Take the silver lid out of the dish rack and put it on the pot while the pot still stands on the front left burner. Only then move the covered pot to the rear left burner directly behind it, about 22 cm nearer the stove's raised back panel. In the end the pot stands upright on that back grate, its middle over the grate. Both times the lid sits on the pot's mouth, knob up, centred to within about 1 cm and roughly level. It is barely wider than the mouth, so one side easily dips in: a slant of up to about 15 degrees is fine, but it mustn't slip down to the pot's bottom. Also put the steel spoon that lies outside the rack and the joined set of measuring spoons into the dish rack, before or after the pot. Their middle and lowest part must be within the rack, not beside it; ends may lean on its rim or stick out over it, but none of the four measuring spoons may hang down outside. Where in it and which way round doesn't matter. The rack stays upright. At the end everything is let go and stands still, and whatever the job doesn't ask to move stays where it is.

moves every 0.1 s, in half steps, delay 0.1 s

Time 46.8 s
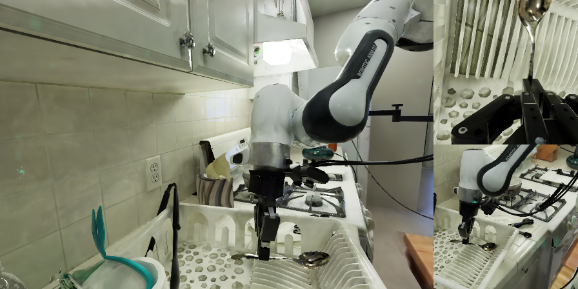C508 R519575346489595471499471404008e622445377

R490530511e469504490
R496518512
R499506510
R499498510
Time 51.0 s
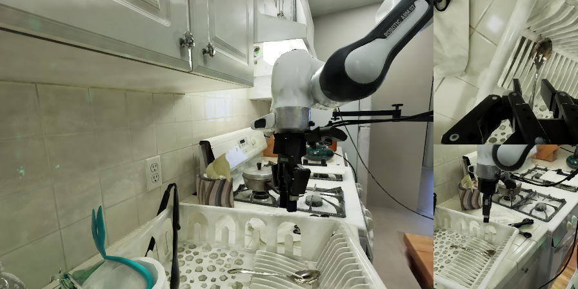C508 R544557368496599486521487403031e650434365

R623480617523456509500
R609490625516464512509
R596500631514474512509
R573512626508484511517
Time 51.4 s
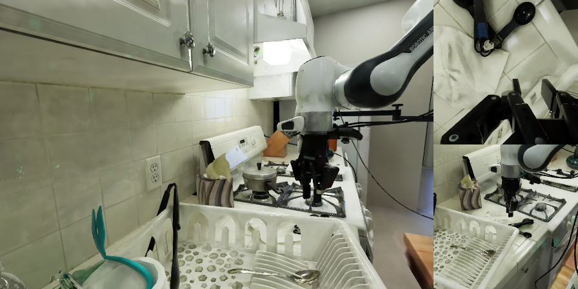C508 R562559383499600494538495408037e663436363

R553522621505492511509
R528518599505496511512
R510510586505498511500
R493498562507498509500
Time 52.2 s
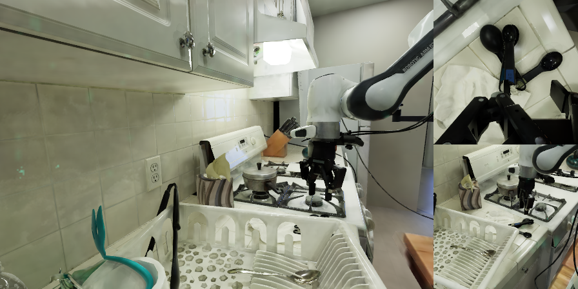C508 R574566400497600494543496410054e670440365

R485484534507500507500
R488486527505500507500
R490492515503500507500
R493496505
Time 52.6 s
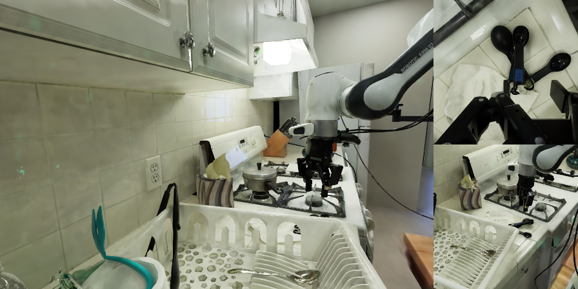C508 R572564403496600497543499410054e670440365

R496498497
R499500496
hold
hold
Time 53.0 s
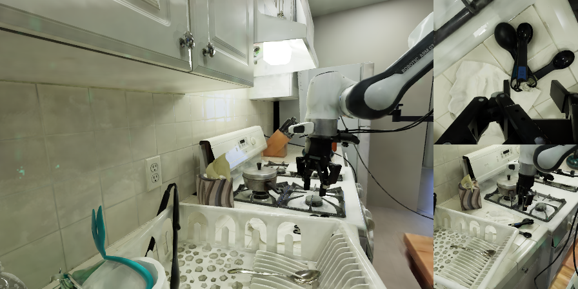C508 R571564404493600497544500410054e672441366

hold
hold
hold
hold
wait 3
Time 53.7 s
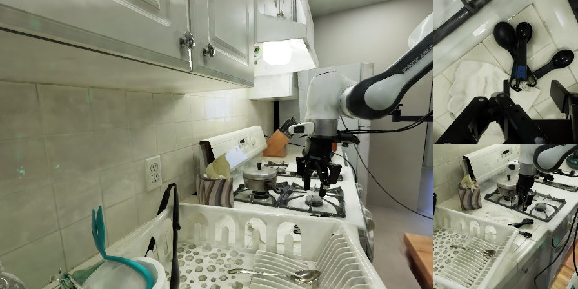C508 R571564403493600497543500410054e672441366

hold
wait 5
R498528502
R496558499
R494584499500498498500
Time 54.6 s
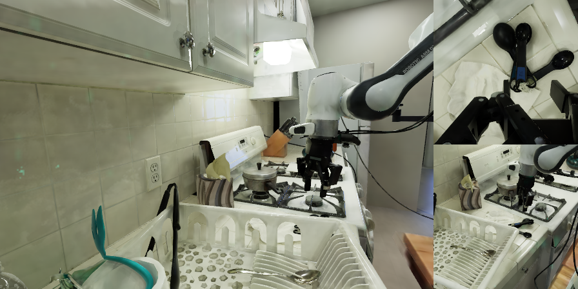C508 R572565404493600497543500410054e671441367

R492568499
R492562501500498498495
R491554507502500498495
R492554511
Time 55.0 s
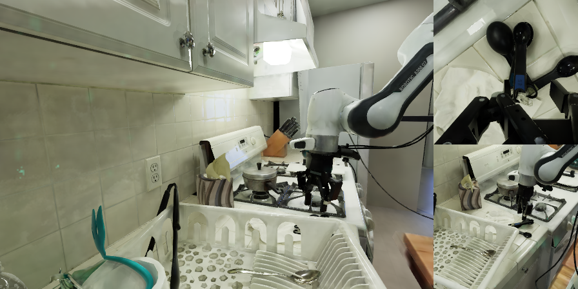C508 R572576402493600496544499410050e666443372

R492548511
R490540511
R490532511
R491528509
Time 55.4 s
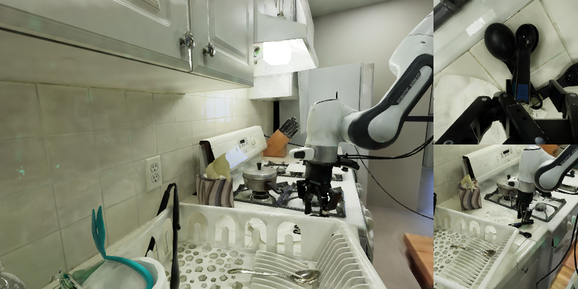C508 R571583402493600496544499410048e661444376

R493522507
R493522507
R493522505
R491520505e478506515
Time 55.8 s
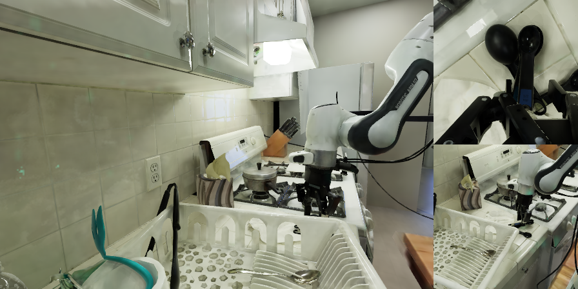C508 R571586403494600497544500410048e659445378

R490518503e478508515
R492518503
R493514503
R493510503
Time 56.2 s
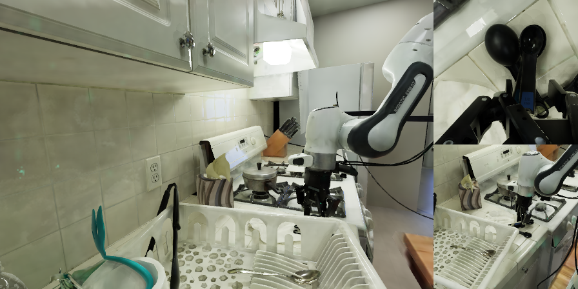C508 R571588403493600497544500410048e658446379

R493508503
R493506503
R493508503
R493508503
R494506501
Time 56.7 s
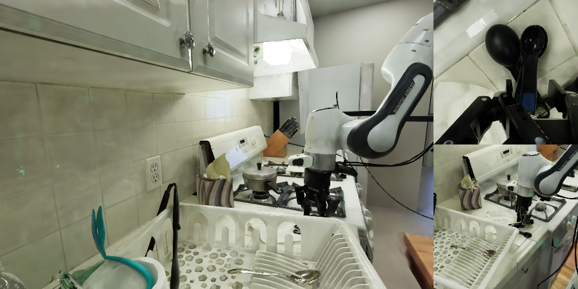C508 R571588403494600497544500410048e657446379

R496504501
hold
hold
hold
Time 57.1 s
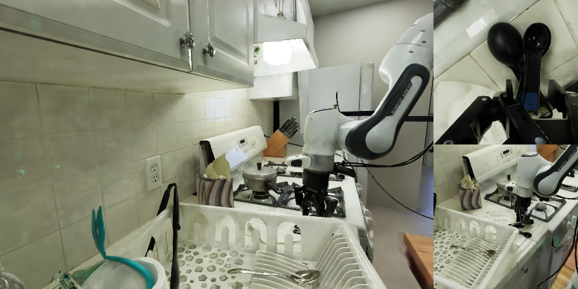C508 R570589403494600497544500410048e656446380

hold
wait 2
R498500498500498500460
R500500498500498500460
R500500498500500500460
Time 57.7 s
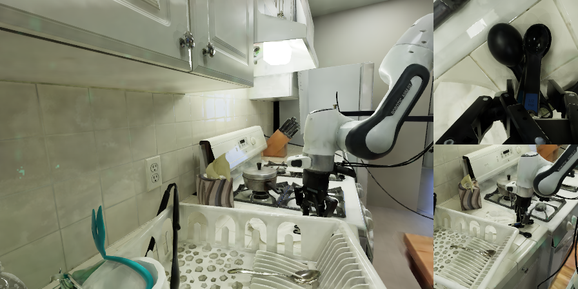C508 R570589403494600497544500410037e656446380

R500498498498500500463
R500498498500500500472
R500498498500500500479
R500498498500500500479
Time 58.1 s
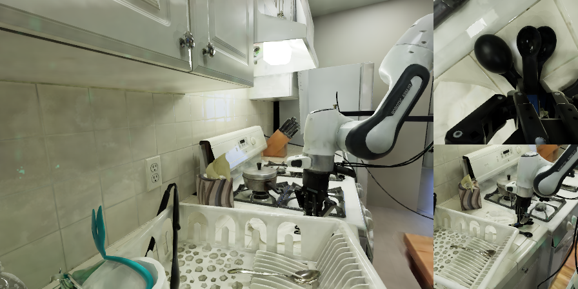C508 R570589403494600497544500410022e656446380

R500498498500500500479
R500450498
R500402498
R505362493
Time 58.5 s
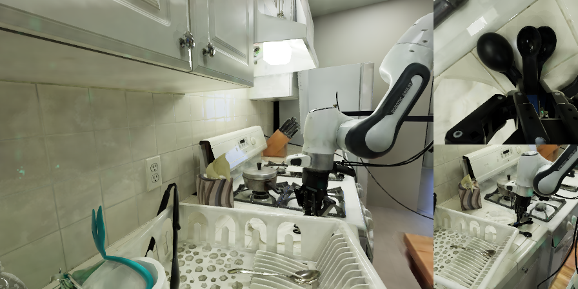C508 R569586403492600497543501410022e658445378

R518348490501496494490
R525350479501496492490
R523356469499496492490e570474409
R514356460497496493490e575494428
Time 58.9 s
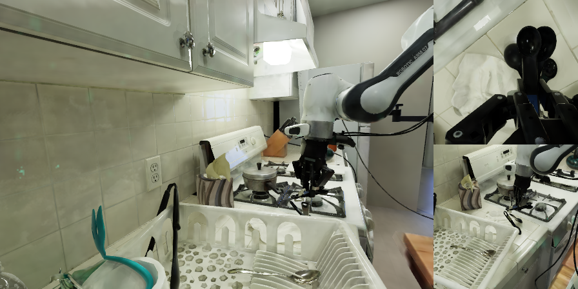C508 R568559403493600499542502409022e669440365

R506352456496494497490
R500348456494494499490
R498342457494496501490
R487358437494506501490
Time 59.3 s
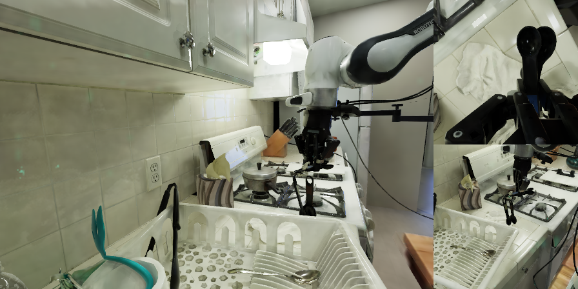C508 R567538398495600500543502410022e678439357

R477376418494514501490
R471420405494524499490
R468456400494528497490
R469482403497532495490
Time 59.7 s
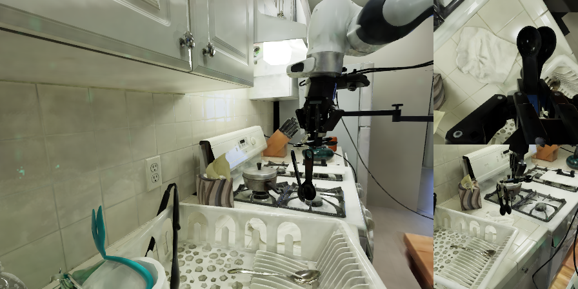C508 R563523388492600499537502407021e683441354

R480496424497524495490e485488494
R477504424497526495490e478486497
R471506421495528495490
R462504410494530497490
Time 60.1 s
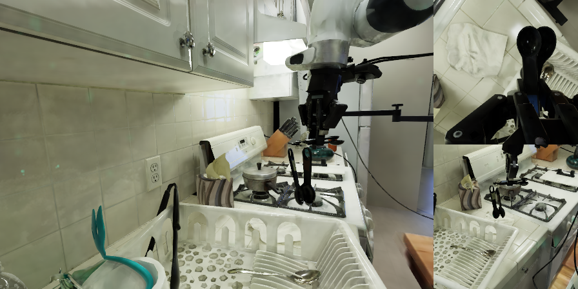C508 R559521376492600500524502403021e681440353

R466504424496524497490
R464506424498524498490
R461506422498528498490
R456506411498530498490
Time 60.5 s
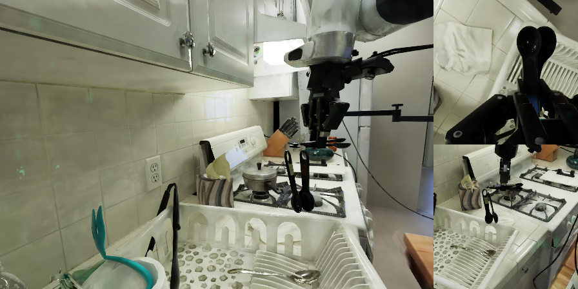C508 R554521364492600500509501400021e678437353

R464508426499524496490
R462510426499526496490e448474495
R461512422499528496490e444476498
R456510411496532497490
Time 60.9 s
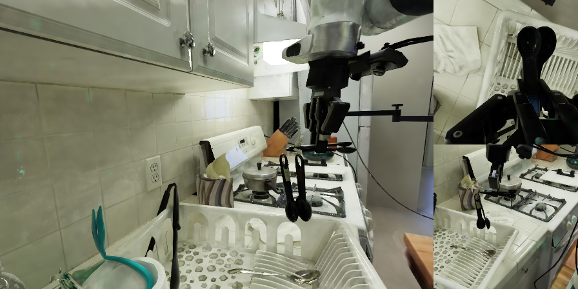C508 R549521354492600501497501400021e673435351

R462506428496526497490
R464520430499524496490
R461532432499524496490e433474490
R458542423499526496490e423474491
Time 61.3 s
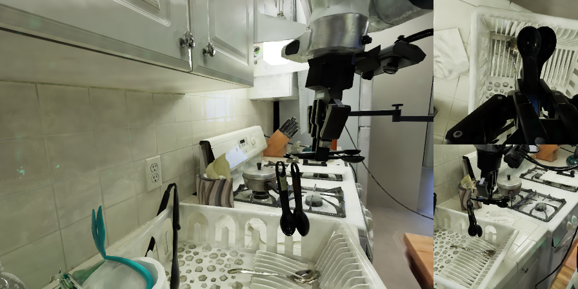C508 R545523343492600501484500401021e668432351

R462562426499518496490
R469578437499510496490
R475590448499506496490
R483576465499504496490
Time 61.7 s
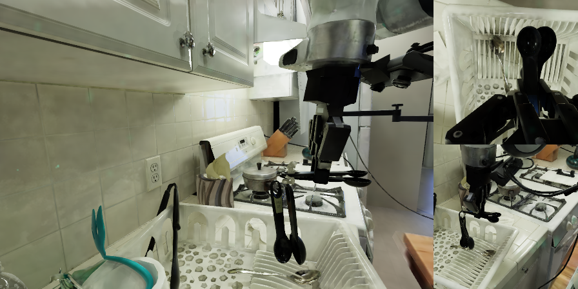C508 R540530333492600502477500403021e659429350

R478578473
R469580477e415484474
R463590479e398484463
R468574483
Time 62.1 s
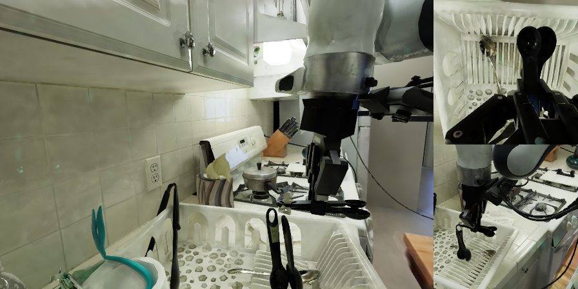C508 R537542329492600502477500403021e648427346

R454568497
R438562507
R421562519
R428550522
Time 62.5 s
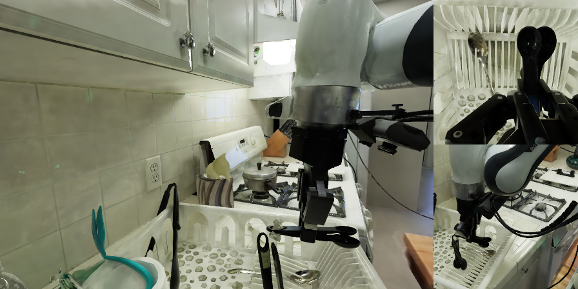C508 R531551328492600499474498403021e637425341

R432560525
R434572523505498497490
R436582523
R444572524506496499490
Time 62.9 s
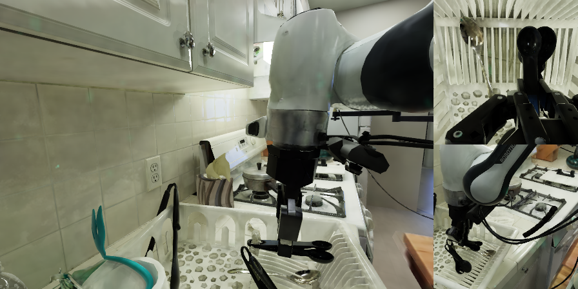C508 R524559329493600498473496404021e624426331

R452570523510496499490
R461562517508496499490
R468556510506496499490
R472550510e439532435
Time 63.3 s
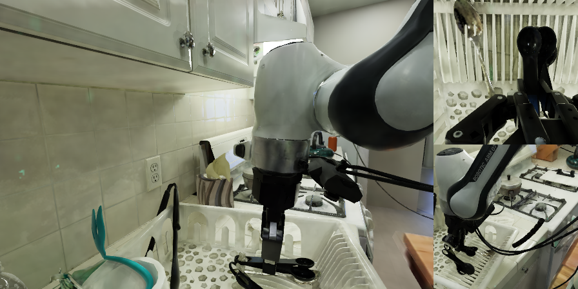C508 R519567331493600500474498404021e614428321

R474544510e447530446
R476538511
R479532507
R481530505
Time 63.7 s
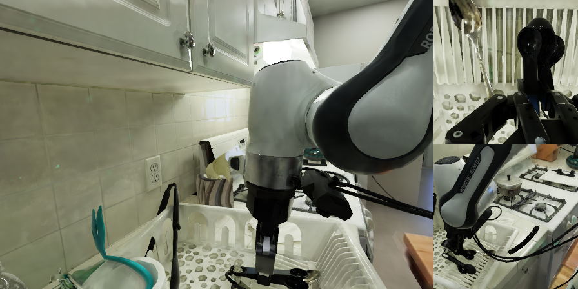C508 R517572332494600501474500403021e608431315

R481528505
R483528508
R485524506
R485518506
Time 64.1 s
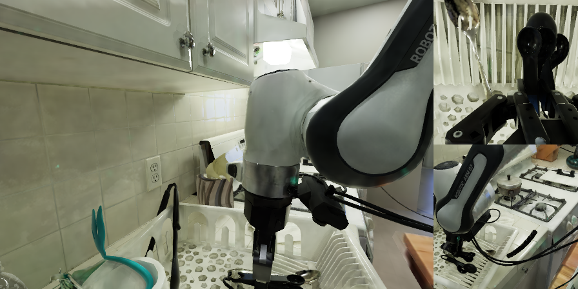C508 R516575332494600502474500403021e605433313

R487512504
R488510502
R490508503
R490508503
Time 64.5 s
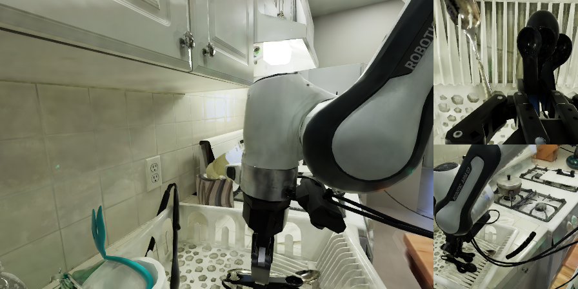C508 R516576333494600502474500403021e604434312

R492508503
R493506503
R496504501
hold
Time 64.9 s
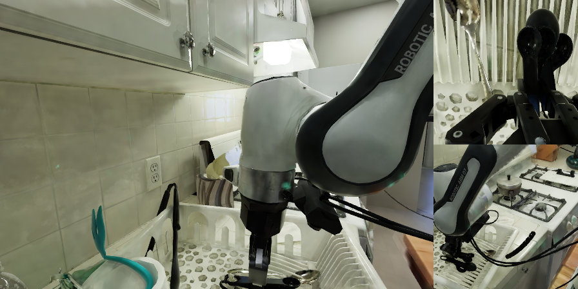C508 R515577333494600502475500403021e603435311

hold
hold
hold
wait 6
R502498498498500500530
